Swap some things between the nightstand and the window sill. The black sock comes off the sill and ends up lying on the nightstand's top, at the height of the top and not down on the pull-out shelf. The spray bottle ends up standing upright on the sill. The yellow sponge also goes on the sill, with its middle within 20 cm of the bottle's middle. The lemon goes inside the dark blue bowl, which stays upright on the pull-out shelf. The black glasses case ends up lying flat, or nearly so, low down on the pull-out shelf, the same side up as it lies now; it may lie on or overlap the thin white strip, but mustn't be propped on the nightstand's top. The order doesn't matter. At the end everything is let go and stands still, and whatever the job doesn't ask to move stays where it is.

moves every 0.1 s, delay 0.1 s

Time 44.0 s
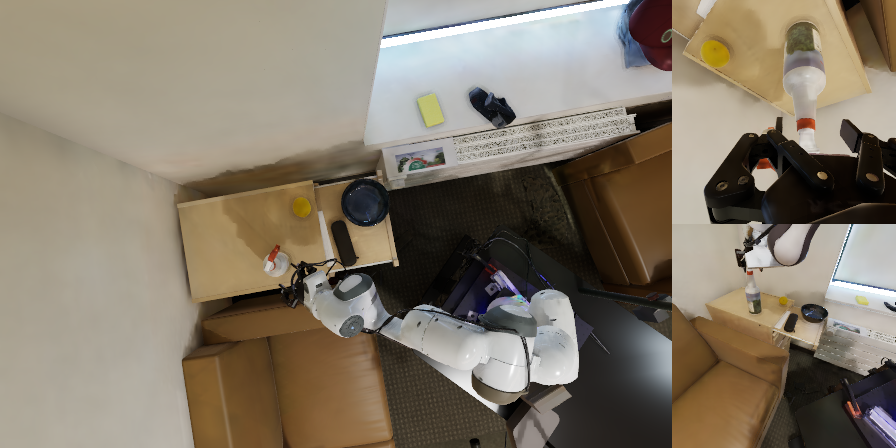C588 R458834219441573534450500413073e594738180

R496503500
R497503501
R498502501
hold
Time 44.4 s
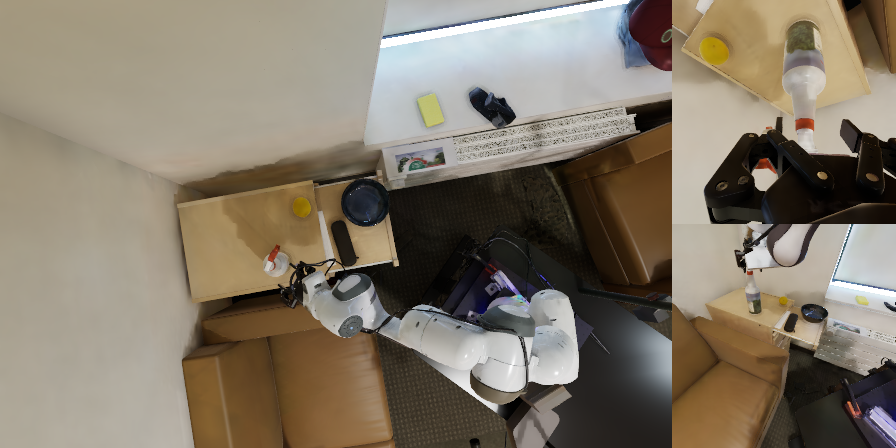C588 R457835219441573534451501413073e594738180

hold
hold
hold
hold
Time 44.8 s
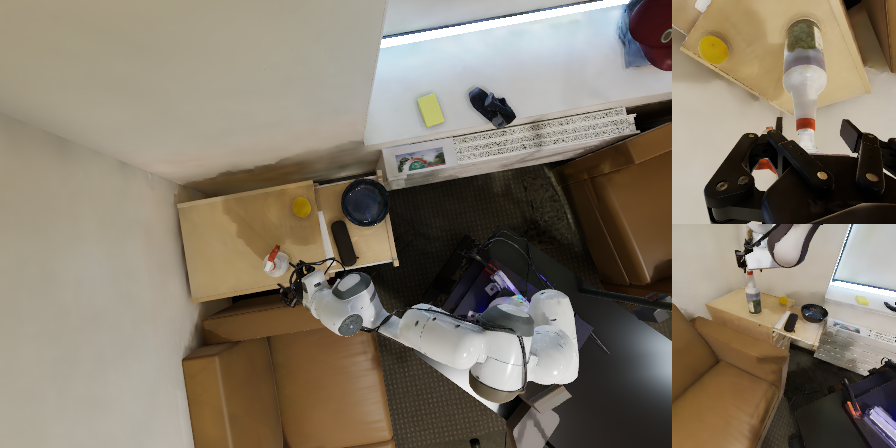C588 R457835220440573534451501413073e593739180

R500500498
hold
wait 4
R493509504
R485519508
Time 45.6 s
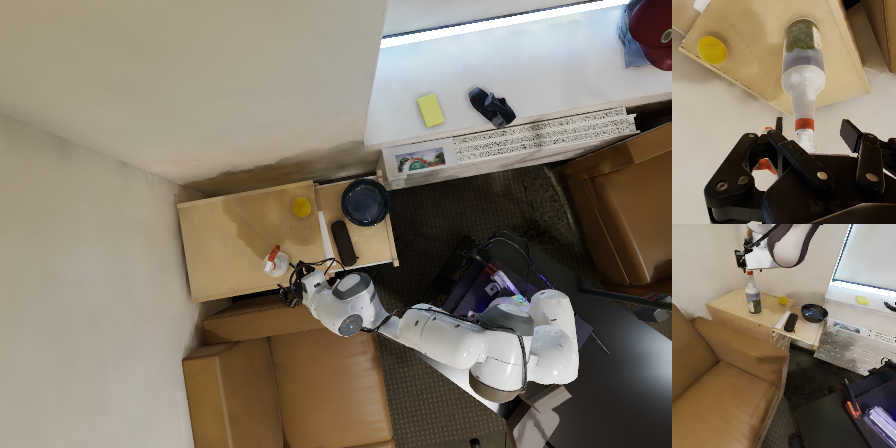C588 R457835219440573533452500413073e592740181

R475531513
R466541517
R462545518
R460544517
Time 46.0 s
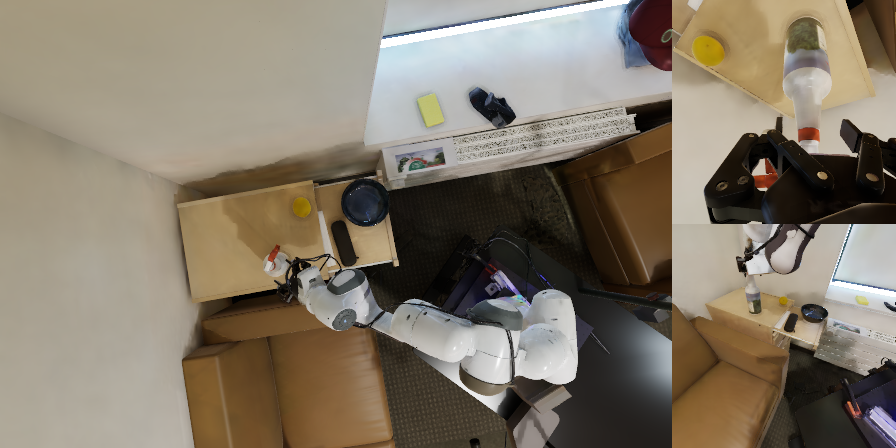C588 R452842223441573533451501413073e588745183

R463538515
R466531512
R472522509
R478516506
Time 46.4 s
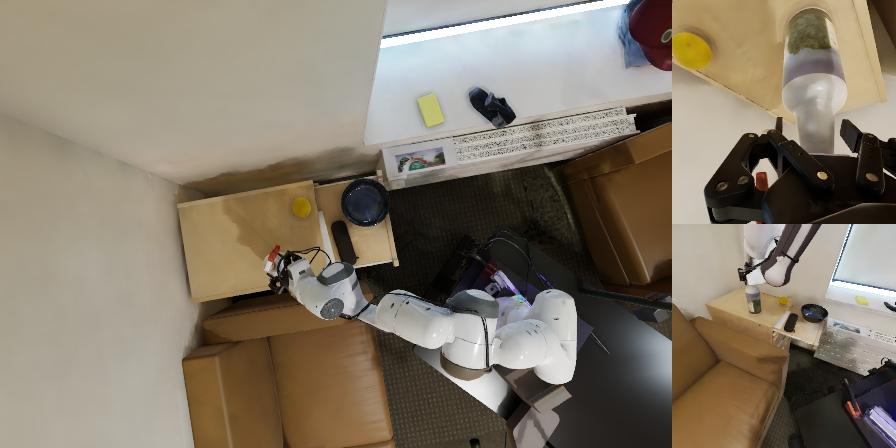C588 R444853227441573533452500413073e581757187

R484509503
R489506501
R494503500
R497501499
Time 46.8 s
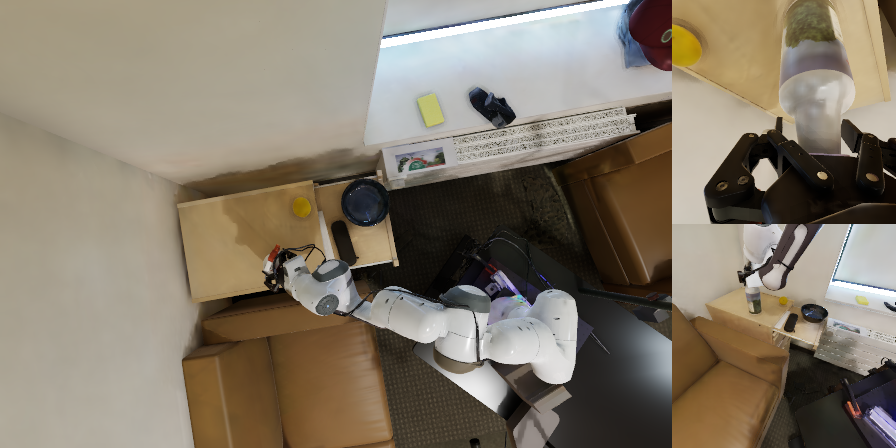C588 R440856229439572533452499412073e578762189

R499501498
R501501498
R501501498501501499460
R501502498501501499460
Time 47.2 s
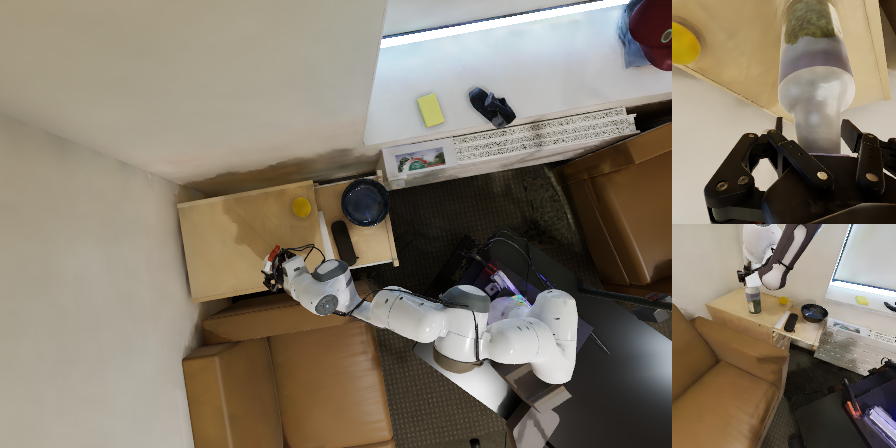C588 R440856229439572533452499412072e578763189

R501502498501501499460
R501502498501501499460
R501502498501501499460
R501502498501501499460
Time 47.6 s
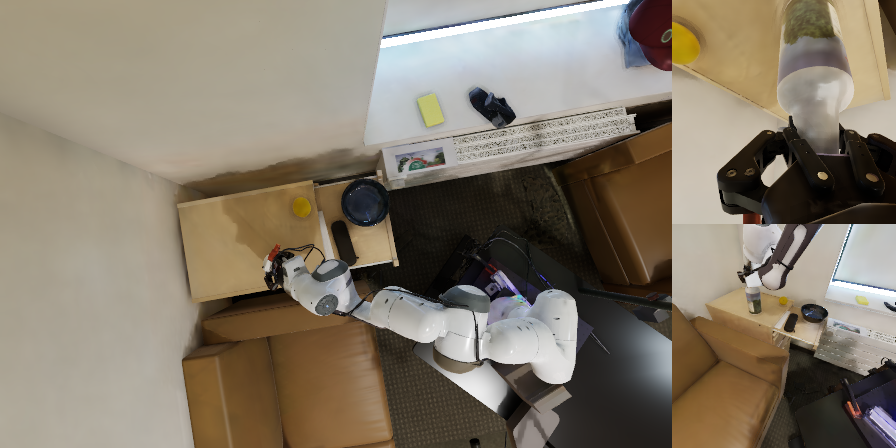C588 R439856229439572533452499412045e578763189

R501502498500501499460
R502502499500501499460
R502502499
R502502500
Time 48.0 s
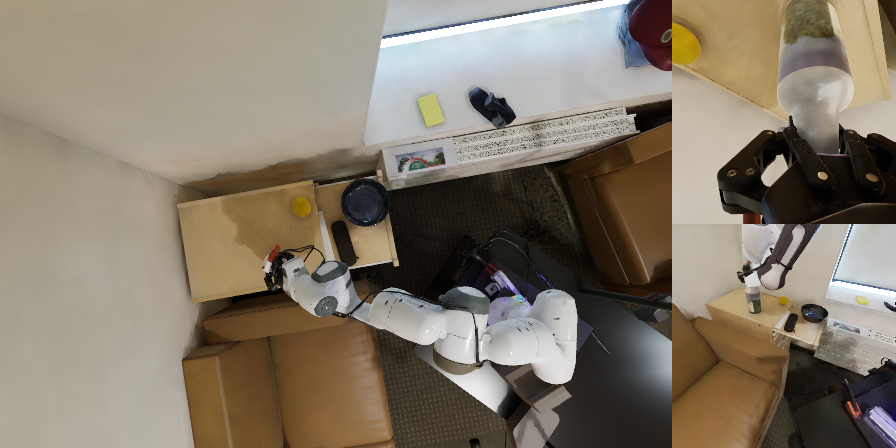C588 R439856228439572534451500413044e578763188

R501502500
R501502500
R501497500
R501492500
R501481500
R501470500
R501461500
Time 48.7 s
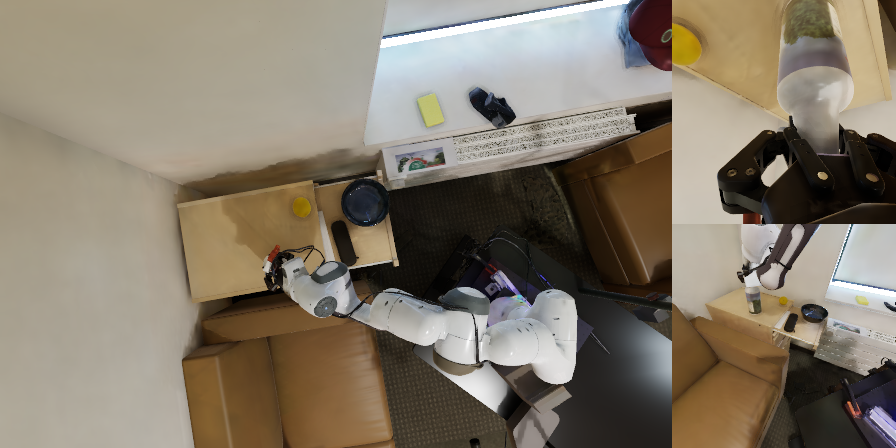C588 R440855229441573534451501413044e578762187

R501453499
R501458499
R503468500
R504478500
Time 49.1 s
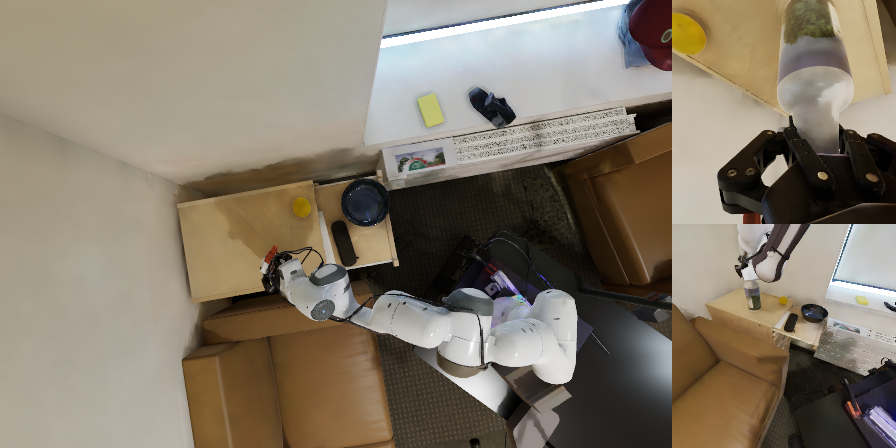C588 R439848228441572535450502413044e580759187

R505484500
R504485500
R503484500
R502484501
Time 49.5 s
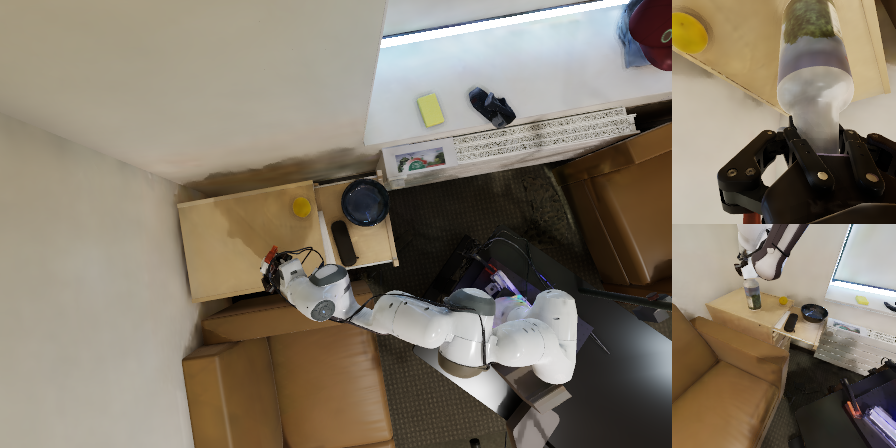C588 R439847228441573534451501413044e581757188

R502487501
R502493500
R502499499
R501503499
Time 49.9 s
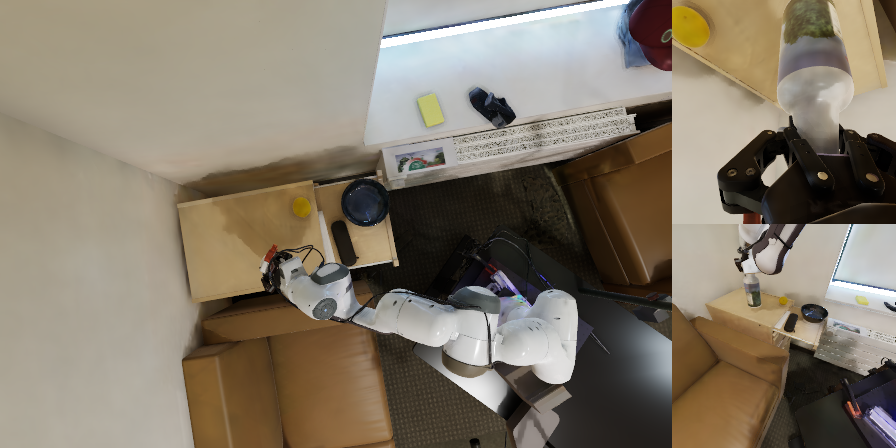C588 R440843229440573534451500413044e582755189

R499504499
R498502500
R497500501
R497500501
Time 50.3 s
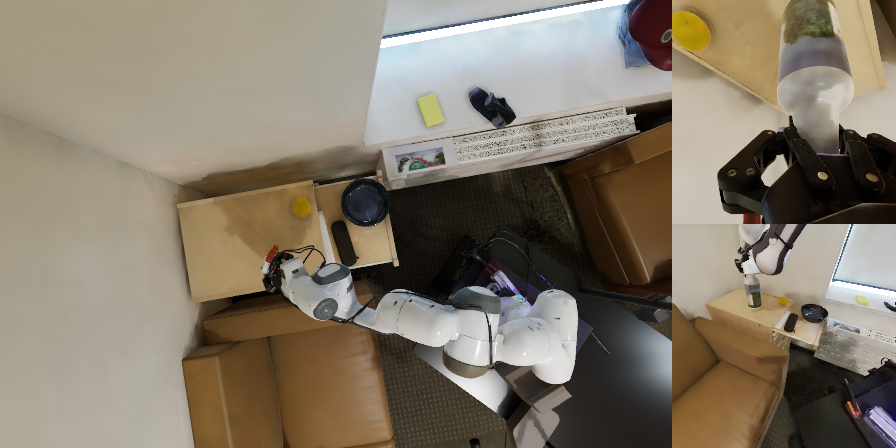C588 R440843228440573533451500413044e582755189

R497500501
R497500501
R497500501
R497500501
R497500501
R497500501
R497500501
R497500501
R497500501
R498501501
R498501501
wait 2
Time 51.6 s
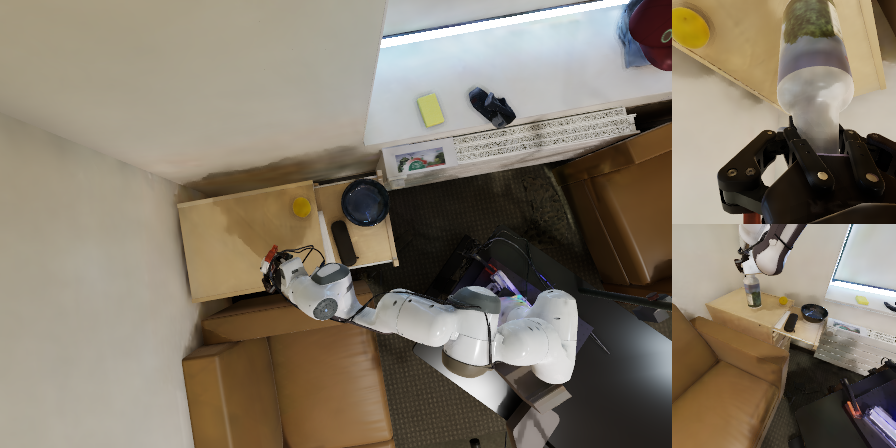C588 R440844228440573533452500412044e582755189

hold
hold
hold
hold
hold
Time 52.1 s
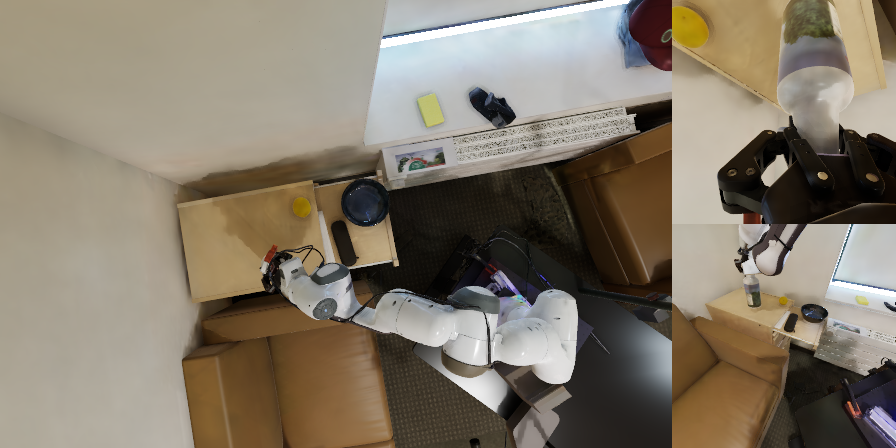C588 R440844228440572533452500412044e582756189

hold
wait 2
R508499507
R516498513
R530497524
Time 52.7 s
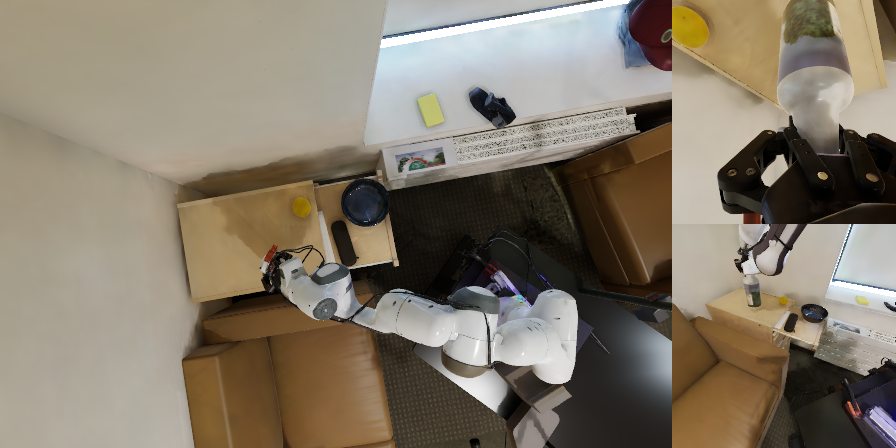C588 R440843229440572534451500413044e582755189

R543496531
R560493540
R572490546
R581487549498500498490
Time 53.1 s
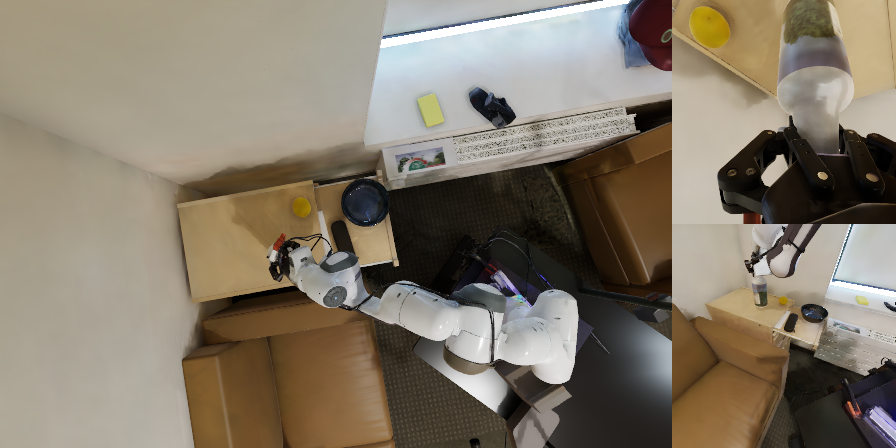C588 R449844242439571535451500413044e586751192

R586486549498499497490
R587486547499498497490
R585486545499497497490
R582486543499497497490
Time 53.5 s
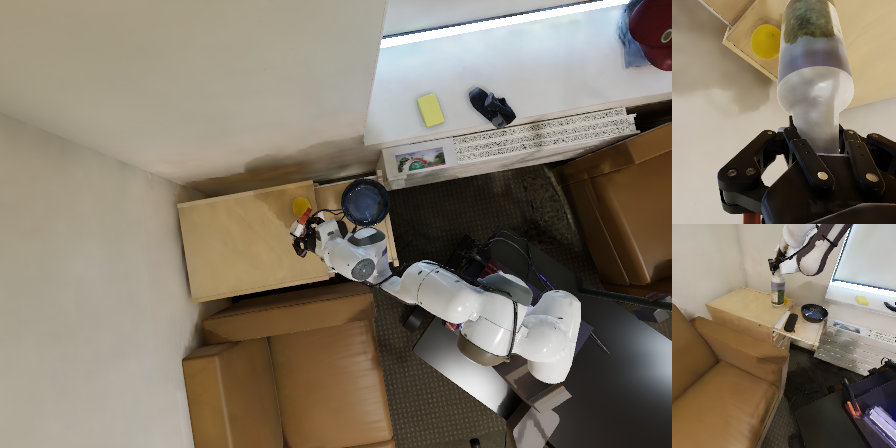C588 R468842259439571536449500414044e593743199

R579486542499497498490
R576485544499497498490
R574484545499498498490
R570483548500501499490
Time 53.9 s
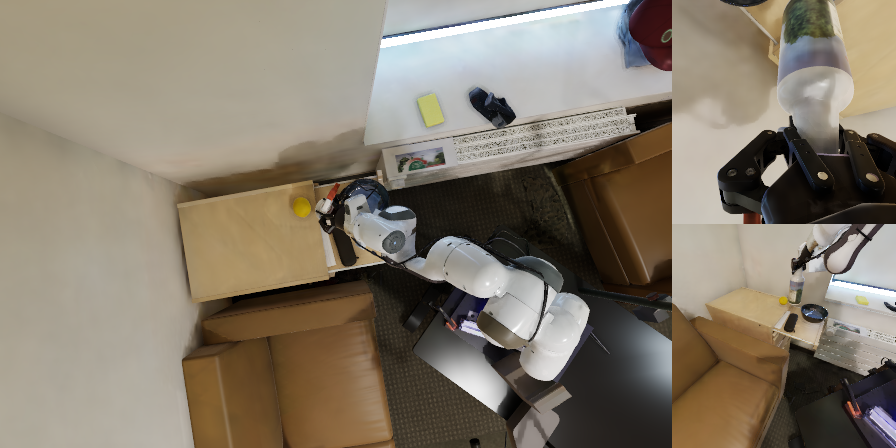C588 R492840280441572535448499415044e607736211

R568482550501504499490
R564483550501506499490
R560484548500507499490
R557484551500508499490
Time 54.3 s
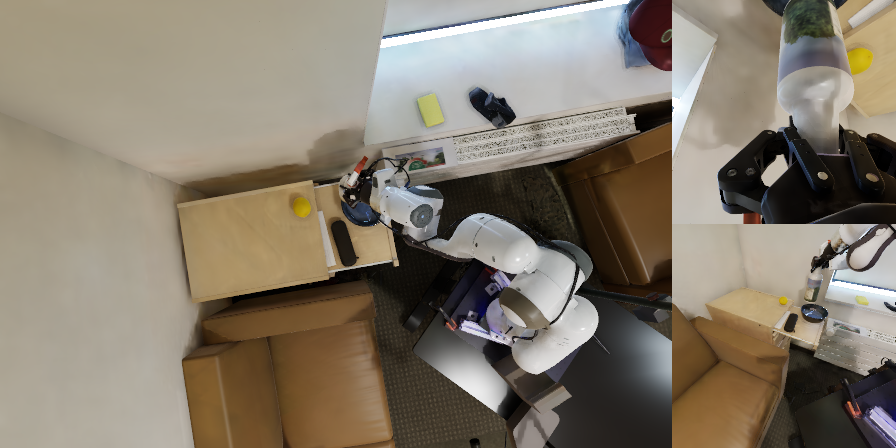C588 R511837300443572540441499419044e620734220

R556485555500509498490
R554486559501509497490
R550485562501509497490
R544484566500510498490
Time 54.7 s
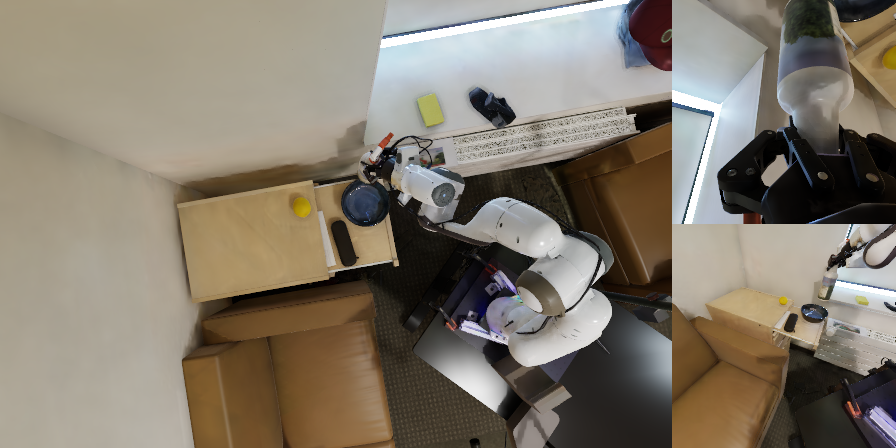C588 R527835317448572546433499426044e628734225

R539486569500510499490
R534489572500510500490
R532491574499509500490
R531495576499509500490
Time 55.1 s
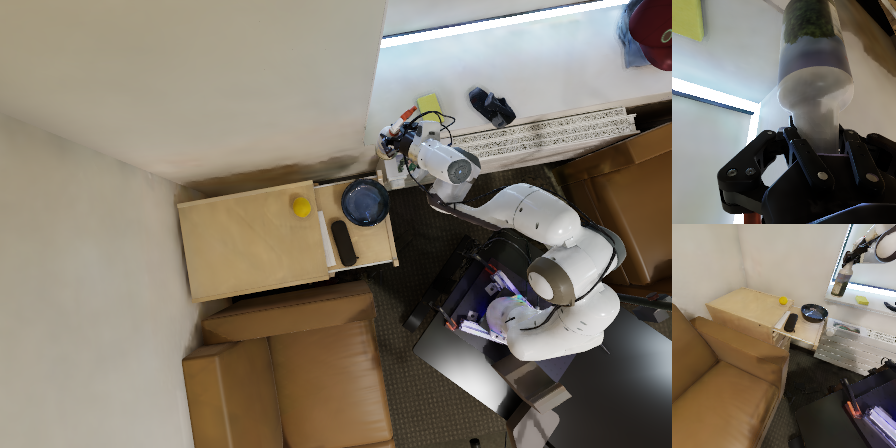C588 R543831338456572553424501435044e635736231

R531497577499509501490
R528505573499507501490
R524513568499504501490
R513525549
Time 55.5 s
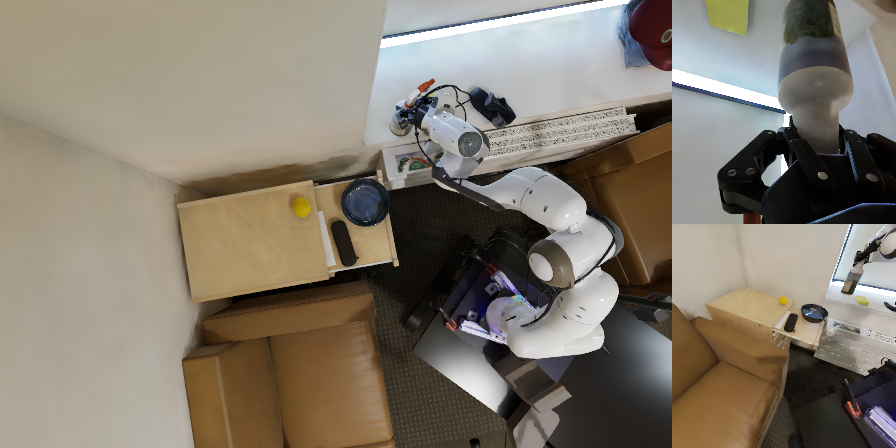C588 R556831360462573558417501444044e639743239

R504532533
R496530518
R491523509
R491508505
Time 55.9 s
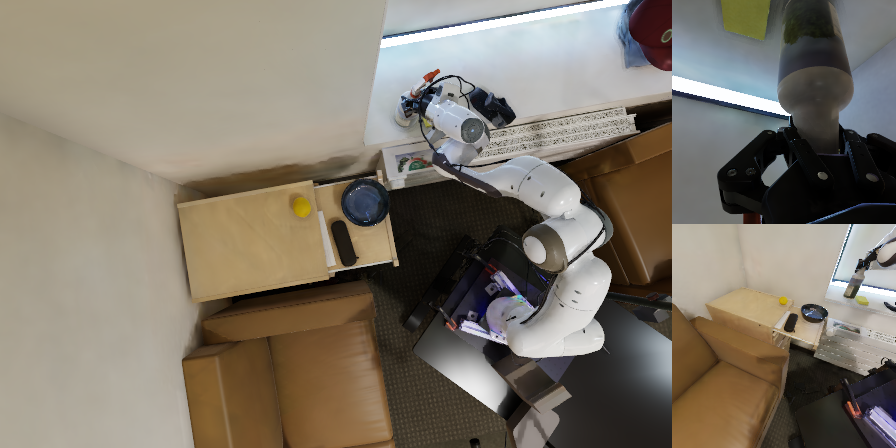C588 R561842369464574557416501446044e640752246

R491498503
R492498500
R493498500
R494498500
